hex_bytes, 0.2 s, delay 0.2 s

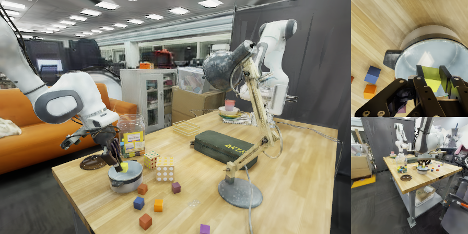R -200 358 550, 31 95 1, -13 3 99, 27. Camera 440, 0 29 96, 100 -1 0

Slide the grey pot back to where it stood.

8498038CC7F88027F9FFF
